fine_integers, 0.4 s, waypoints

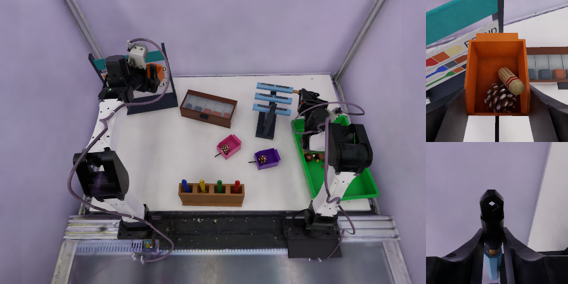R 515 -333 163, 97 -22 -2, -2 0 -100, 22. L 500 286 285, 87 -27 -41, -30 -95 -2, 66. Camera -157 29 973, 48 2 -88, 0 -100 -3
51455,-33295,16323,-11128,13918,-13598,2180,50032,28573,28531,24917,-4020,16081,6584

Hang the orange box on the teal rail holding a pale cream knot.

51456,-33295,16299,-11140,13929,-13591,0,47833,42616,30857,26488,1027,17779,2497
